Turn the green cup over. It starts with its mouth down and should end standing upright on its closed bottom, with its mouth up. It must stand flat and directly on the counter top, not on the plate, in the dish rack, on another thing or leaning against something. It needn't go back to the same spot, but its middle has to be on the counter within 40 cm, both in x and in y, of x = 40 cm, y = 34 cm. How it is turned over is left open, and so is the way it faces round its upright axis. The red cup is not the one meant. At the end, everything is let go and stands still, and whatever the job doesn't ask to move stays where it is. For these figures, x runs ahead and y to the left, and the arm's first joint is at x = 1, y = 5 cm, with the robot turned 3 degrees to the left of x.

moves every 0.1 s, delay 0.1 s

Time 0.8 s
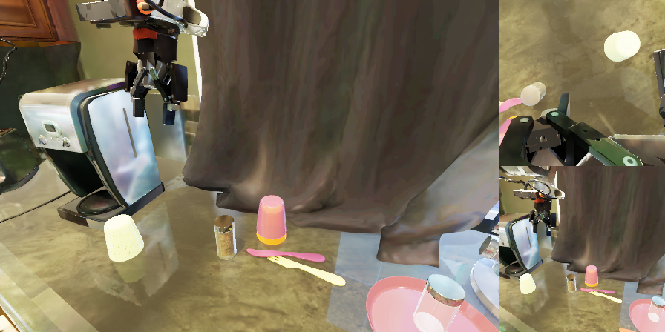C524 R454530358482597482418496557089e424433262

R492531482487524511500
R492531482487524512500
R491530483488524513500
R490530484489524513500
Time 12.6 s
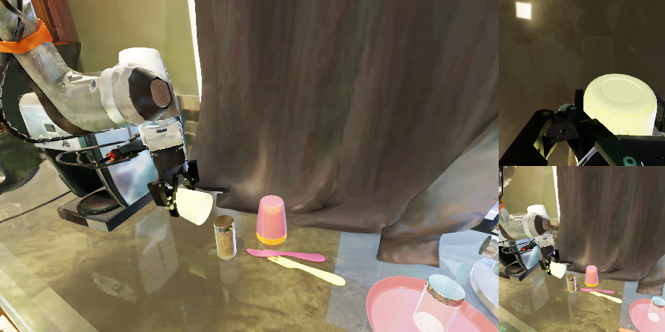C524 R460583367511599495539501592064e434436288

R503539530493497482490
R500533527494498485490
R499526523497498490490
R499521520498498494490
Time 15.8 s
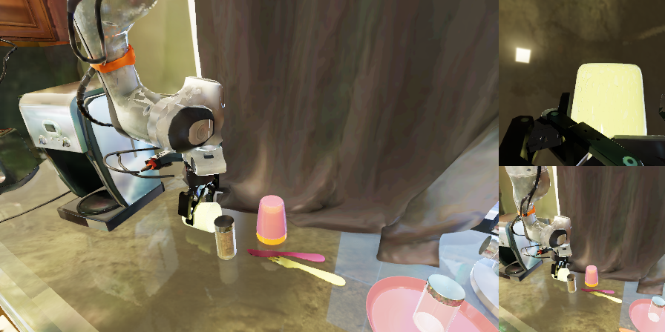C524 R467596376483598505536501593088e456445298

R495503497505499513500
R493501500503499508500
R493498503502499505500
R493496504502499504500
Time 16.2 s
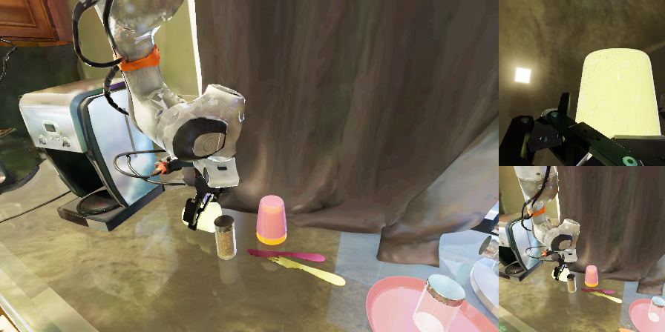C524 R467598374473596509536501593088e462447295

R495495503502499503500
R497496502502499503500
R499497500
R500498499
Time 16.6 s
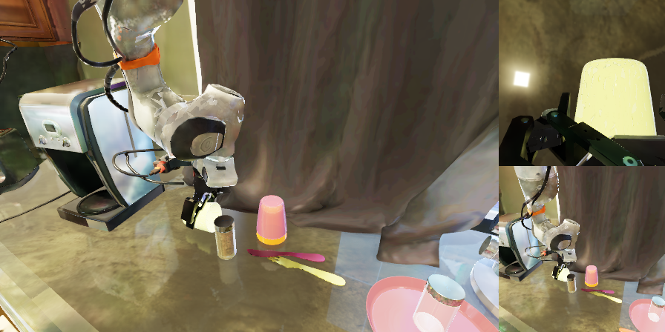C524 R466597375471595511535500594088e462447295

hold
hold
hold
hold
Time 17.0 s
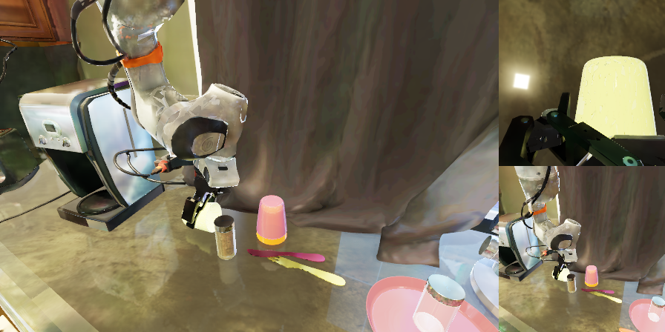C524 R466597375470595511535500594088e462447294

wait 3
R504500498
R508500497
R510500496
R511500496
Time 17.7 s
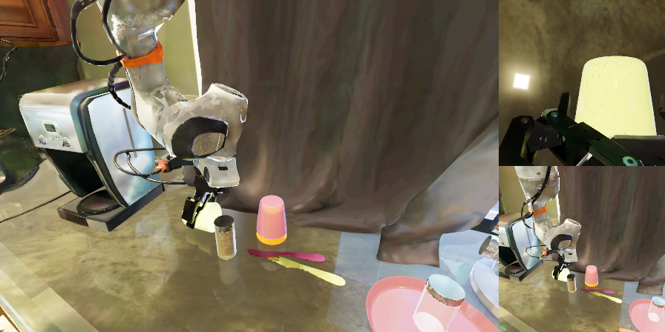C524 R466597374470595511535500594088e463447294

R508500497
R506501498
R504501498499500500460
R503501498499500500460
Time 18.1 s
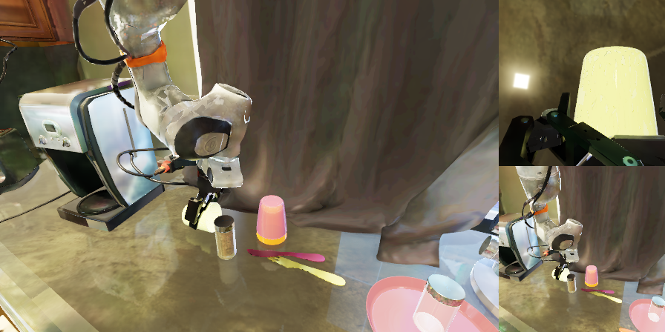C524 R468596374469595511535500594087e463447294

R503501499499500499460
R504501499500500499460
R503501499500500499460
R502501499500500499460
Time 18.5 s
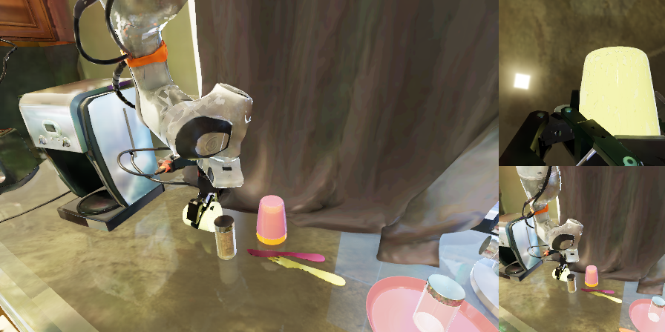C524 R468596374469595511535500594071e463447294

R502501499500500499460
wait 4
R500488499499499498490
R500474498498499496490
R499455493496499489490
R498438488494500482490
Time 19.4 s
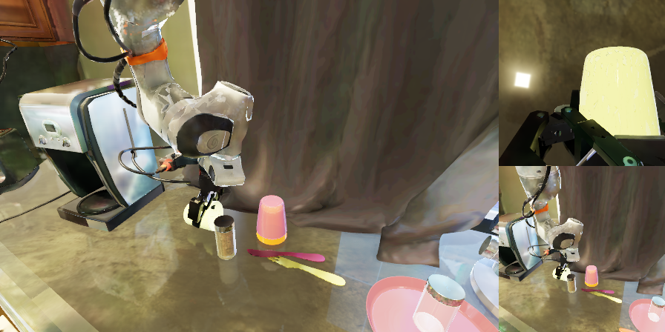C524 R469595374470595510535501594071e460445293

R493436478492501476490
R489441466490501473490
R487454452489501470490
R489466443488502469490
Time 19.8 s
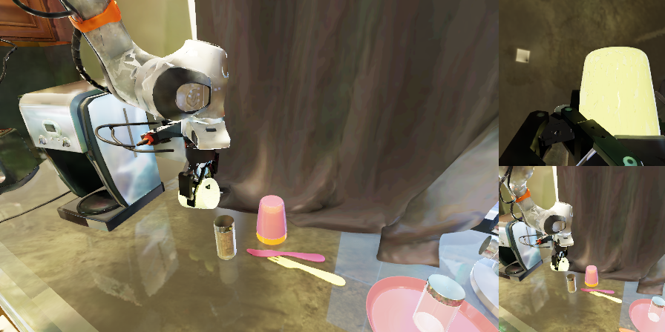C524 R467579372486599505533500595071e440437287

R490477438489502469490
R491484437489502469490
R496489450492502475490
R497492451493502475490
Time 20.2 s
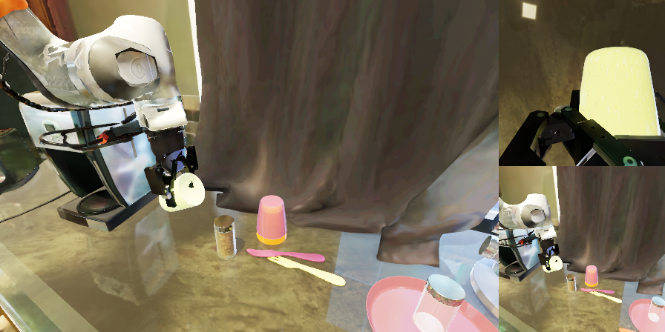C524 R462572359510599494532502595071e415435277

R497494450493502475490
R499497459495502479490
R497499457494501476490
R496500454493501474490
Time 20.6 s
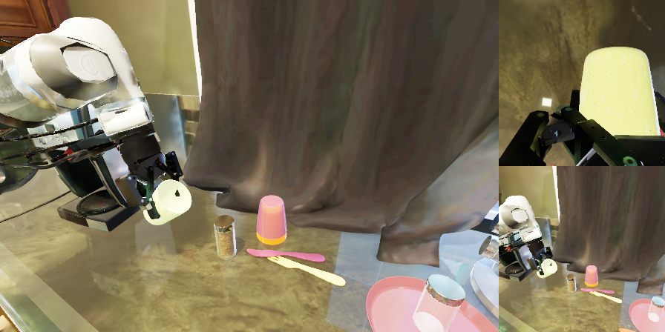C524 R458571348527595488533503595071e399438269

R499500462495501478490
R499502461495501476490
R499504460494501474490
R497510458493500471490
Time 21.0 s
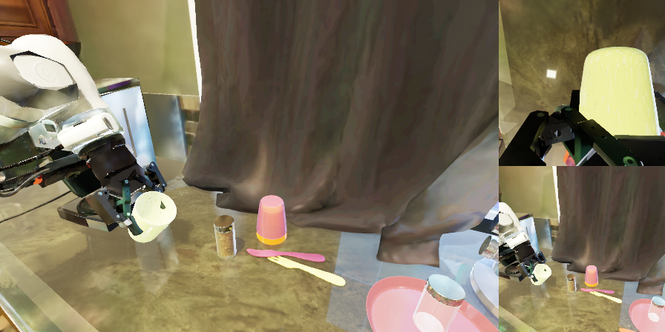C524 R454572339542589483533503594071e389443262

R496513460493499469490
R498516465493499468490
R500517471493499469490
R505511482495500477490
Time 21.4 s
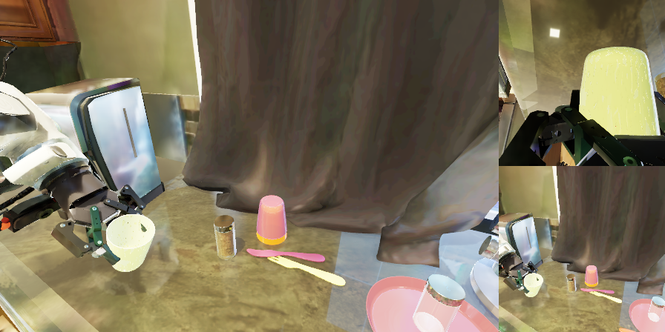C524 R449578326565572475533503594071e379450258

R507512491495500480490
R506512497496501482490
R504514498496501483490
R504511500496501486490
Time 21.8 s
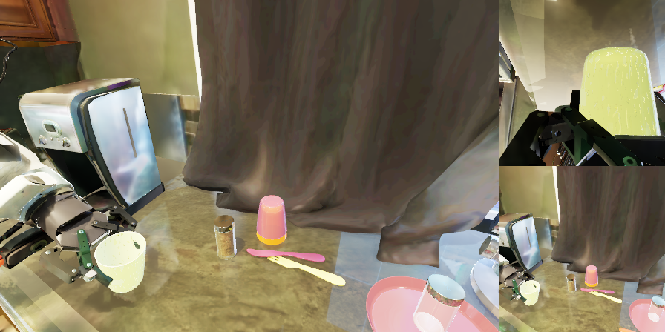C524 R448582321577558473533501595071e371456261

R505509502497500487490
R505509503497500488490
R505509502498500488490
R505507502498500491490
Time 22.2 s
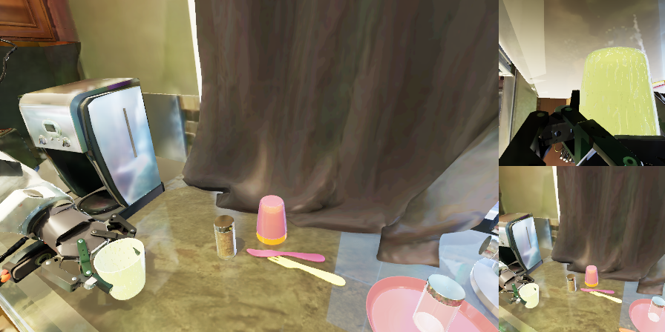C524 R448585321582549471533502595071e365462266

R506508502499500493490
R505510501500501495490
R504512499500501496490
R504511499500501497490
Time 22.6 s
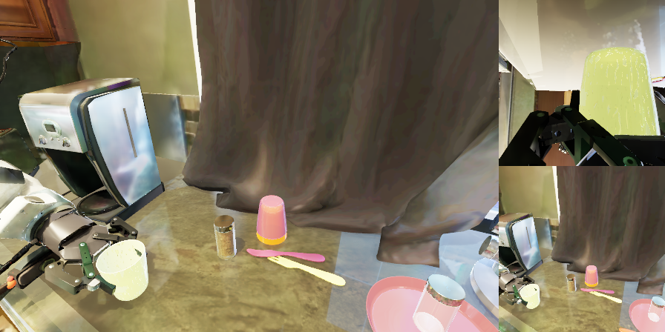C524 R448586322585545471532501595071e362465268

R503509499
R503507499
R503507499
R503507499
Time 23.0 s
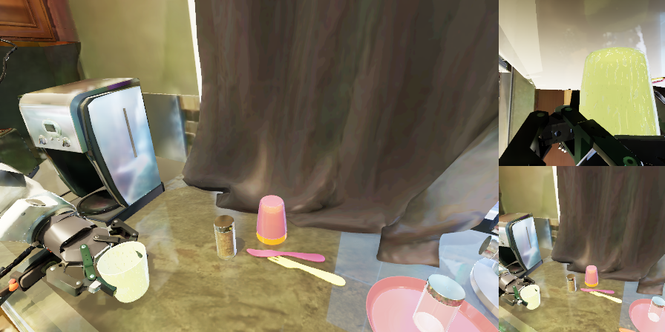C524 R449587322585543471532501595071e361467269

R503507499
R503506499
R503504501
R502502501
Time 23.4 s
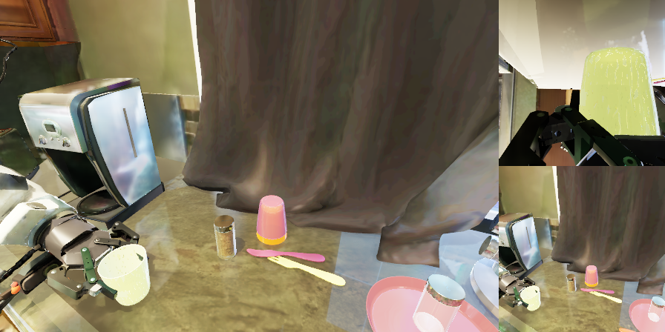C524 R449588321585542470533501594071e360468270

R500501502
hold
hold
hold
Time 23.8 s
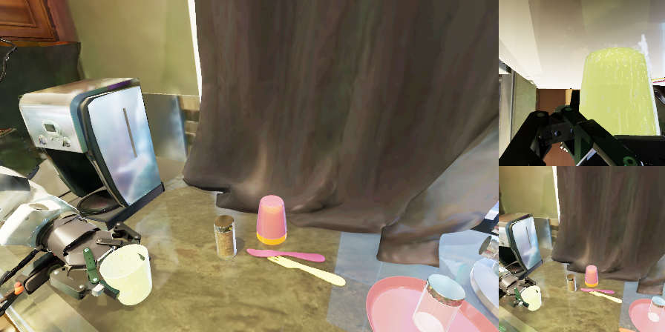C524 R449588322586542470533500594071e360469271

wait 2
R500502499
R500505499
R500505499500500501518
R501503499500501500518
R502501499500501500518
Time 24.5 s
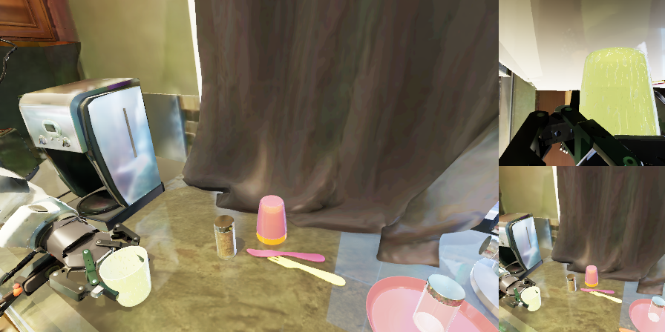C524 R449589322585543471532500595071e360469271

R502501500500501500517
R502501500500500500508
hold
hold
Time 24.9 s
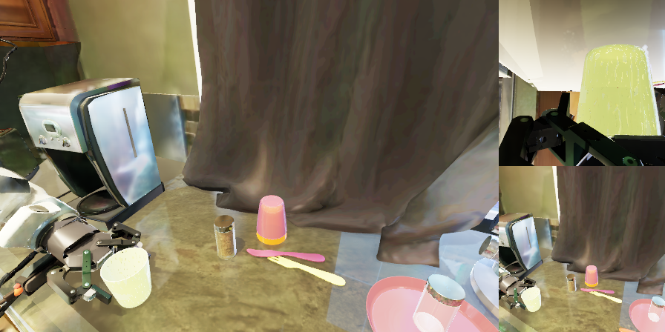C524 R449590322585543470533500594089e360469271

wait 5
R495487501
R491475503
R486458504
R481445504
R480443501
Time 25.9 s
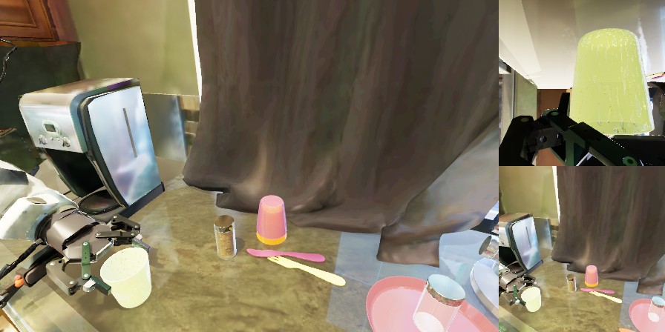C524 R448584324586543470534497594088e361468267

R482445498497499502500
R488462495496499502500
R495477494496499501500
R500488493495499501500
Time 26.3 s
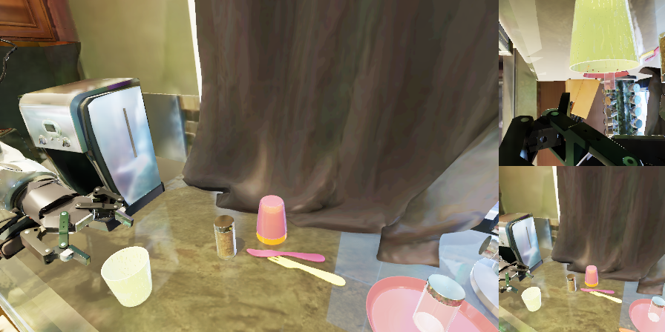C524 R443571326585544472533496594088e366462256

R503492493495500500500
R503493493495500500500
R503493493495500500500
R501495494496500501500
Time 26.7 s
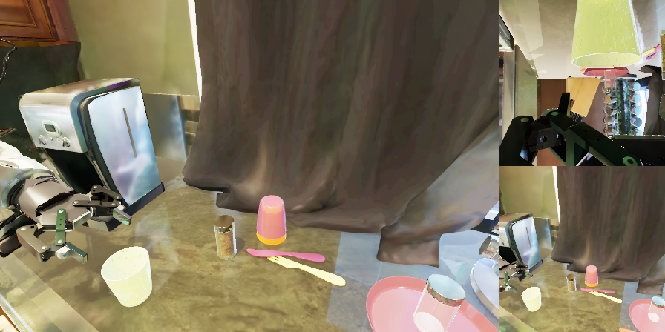C524 R443569325586543471533498594088e367461255

R500497496
R499499497
R498500498
hold
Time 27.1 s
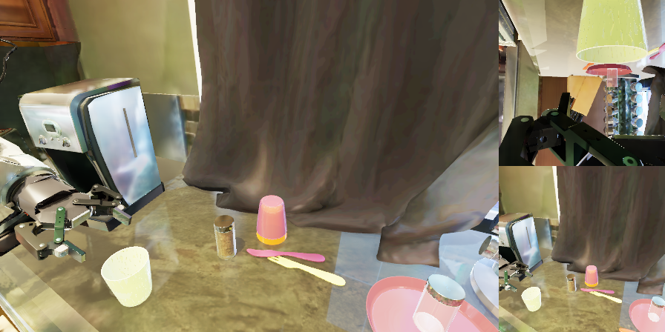C524 R443568324585543469534501594088e368459256

hold
hold
hold
R501499501
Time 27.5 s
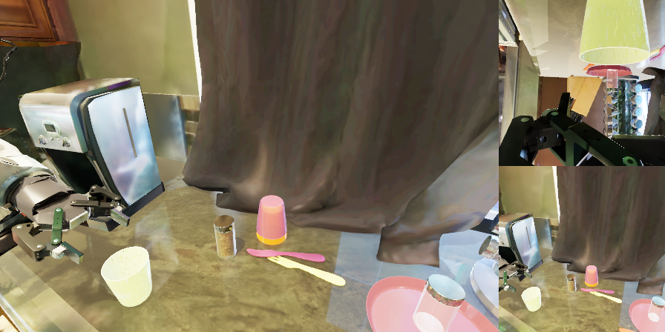C524 R443568323585543469533502594088e369458256

R501499501
hold
R501499501
hold
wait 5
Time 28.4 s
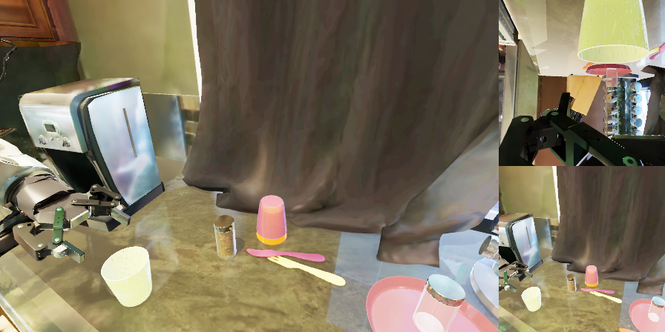C524 R443568324585543470533501594088e369459255

hold
hold
hold
hold
